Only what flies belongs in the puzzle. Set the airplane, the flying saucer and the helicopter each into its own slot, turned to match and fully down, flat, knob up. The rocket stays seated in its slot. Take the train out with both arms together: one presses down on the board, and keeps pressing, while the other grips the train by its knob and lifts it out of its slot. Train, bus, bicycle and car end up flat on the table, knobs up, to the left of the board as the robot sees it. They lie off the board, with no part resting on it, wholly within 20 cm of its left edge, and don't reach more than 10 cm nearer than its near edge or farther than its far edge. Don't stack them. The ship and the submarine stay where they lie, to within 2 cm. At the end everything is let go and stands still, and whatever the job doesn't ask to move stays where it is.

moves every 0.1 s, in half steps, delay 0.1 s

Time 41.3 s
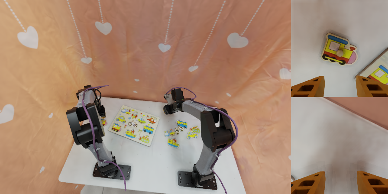C552 R553697377480587545592500540033 L434690350501600500595499530033

R559442549539488514500
R559440547539488514500
R559438543541486514500
R560446535539486514500
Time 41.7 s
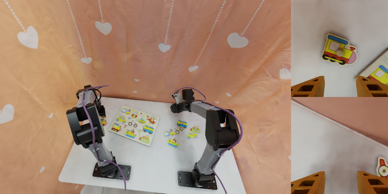C552 R564697380477583551592501539033 L434690350501600500595499530033

R562452531539486512500
R554460533539486510500
R540468538537486508500
R528476538532486506500
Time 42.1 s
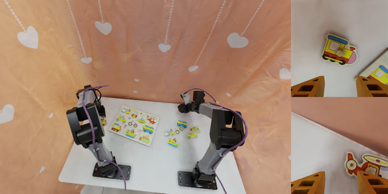C552 R577696382473577558592502540033 L434690350501600500595499530033

R512480531526486507500
R507490526522488505500
R507488526520490505500
R509490524520492505500
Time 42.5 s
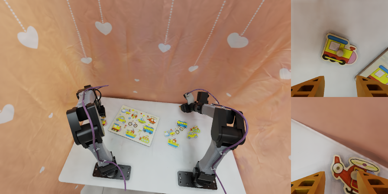C552 R581697385470573562591501542033 L434690350501600500595499530033

R511492521518492505500
R509488522518492503500
R507488522518492503500
R507488522518492503500
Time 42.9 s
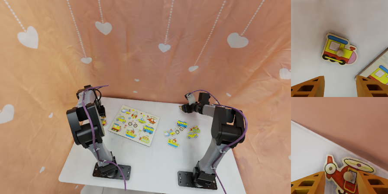C552 R583699386469572562590502543033 L434690350501600500595499530033

R507486522518494503500
R505482520518494503500
R501478520518494503500
R497476518516494503500
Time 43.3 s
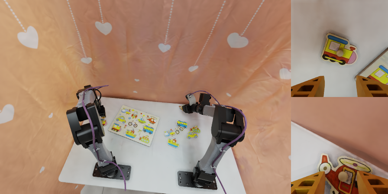C552 R585701386469571563590502543033 L434690350501600500595499530033

R497478516516494501500
R497480514514494501500
R497480514514494501500
R497482512512494501500
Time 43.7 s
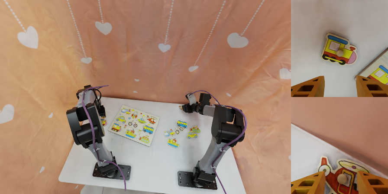C552 R584700387468569565590501544033 L434690350501600500595499530033

R498488508510496501500
R500492504506498502500
hold
hold
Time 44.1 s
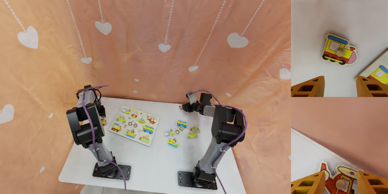C552 R584698389466566567589500545033 L434690350501600500595499530033

hold
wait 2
R502514494
R503526490
R504532492
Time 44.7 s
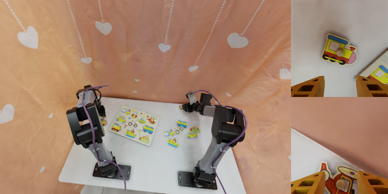C552 R584699388466565567589500545033 L434690350501600500595499530033

R504532498
R502522502
R500512504
R500504504502500500493
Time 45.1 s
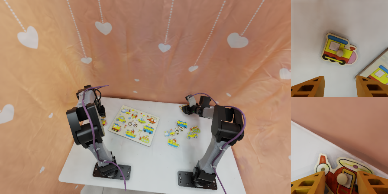C552 R584703387466566567589500545033 L434690350501600500595499530033

R500504504502500500493
R500506502
R500506500
R500506498
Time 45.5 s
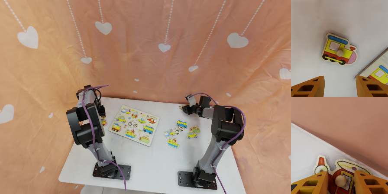C552 R585703387466565568589499545027 L434690350501600500595499530033

hold
hold
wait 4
R500500500498500500493
R500500500498500500493
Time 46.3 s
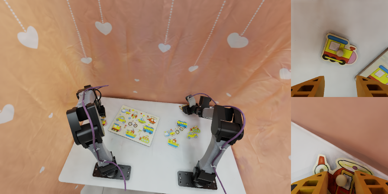C552 R585704387466565568589500545026 L434690350501600500595499530033

hold
hold
hold
hold
R500500500500500500479
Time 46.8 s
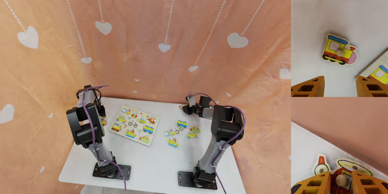C552 R585704387466565568589500545021 L434690350501600500595499530033

R500500500500500500479
R500500500500500500490
R500500500500500500490
R500500500500500500490
R500490502
R500480504504500498490
R502462502508500498490
R502446500512500495490
R502432498516500495490
R502418498520500495490
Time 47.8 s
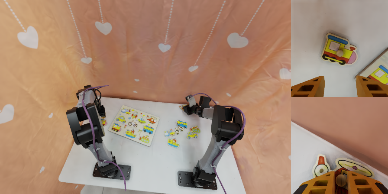C552 R585703387466565568589499545010 L434690350501600500595499530033

R502430498516500495490
R502452498512500497490
R500470496508500498490
R500474496506500498490
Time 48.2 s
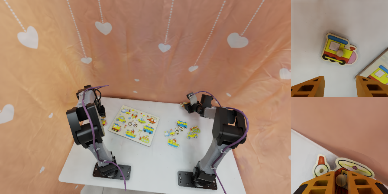C552 R585696388467562571589496545010 L434690350501600500595499530033

R500474496506500498490
R500474496506500498490
R500476496
R500480498
R500490498
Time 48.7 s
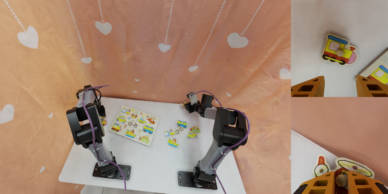C552 R585693387467560573589494545011 L434690350501600500595499530033

hold
R500504498
hold
hold
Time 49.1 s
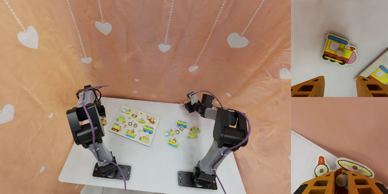C552 R585693387467560573589494545011 L434690350501600500595499530033

hold
R486502497498504500490
R470502494498508502490
R449500487498514502490
R431490490500518502490
R426482494504522502490
R432478500506526502490
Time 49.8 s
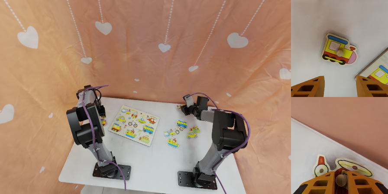C552 R574696382469564570590497543011 L434690350501600500595499530033

R438480500506530502490
R440482497506532502490
R440482495506534502490
R440480493506534504490
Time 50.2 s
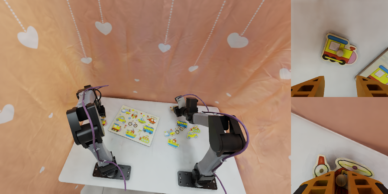C552 R562695378473566571593497538011 L434690350501600500595499530033

R442480493506536504490
R443480491506536506490
R445482487506536506490
R447484483506538506490
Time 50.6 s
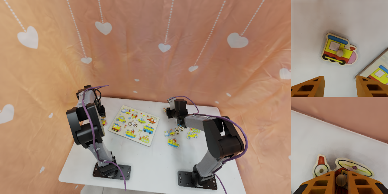C552 R548695374480566572596497528011 L434690350501600500595499530033

R447488479504538504490
R447490477502538504490
R449494475500538504490
R449492477502538504490
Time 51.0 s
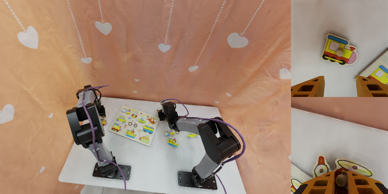C552 R538695369486566574598498520011 L434690350501600500595499530033

R470488494504532504490
R474498495504532502490
R480510495502530500490
R476516493500528500490
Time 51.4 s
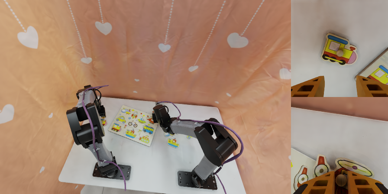C552 R530693365491566575599500511011 L434690350501600500595499530033

R480516495500522498490
R488518499500520498490
R492518500502520498490
R488520501502518496490
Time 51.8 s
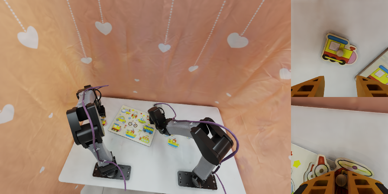C552 R526695362495566575600502505011 L434690350501600500595499530033

R484518499502516496490
R486516503502516496490
R488514503504516498490
R490516503504516496490
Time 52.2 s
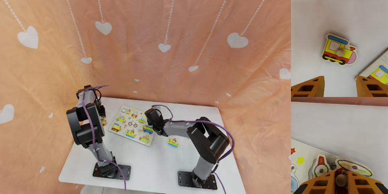C552 R524697361497567575600502502011 L434690350501600500595499530033

R492516500502514496490
R494512504502512496490
R498508508504512496490
R501508510504510496490
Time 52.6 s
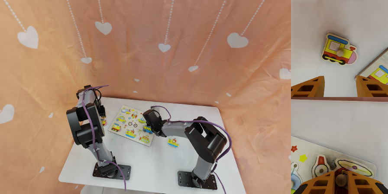C552 R522698360498567574600503500011 L434690350501600500595499530033

R500508508504510494490
R498508508504508494490
R498508508504508494490
R500506506502508496490
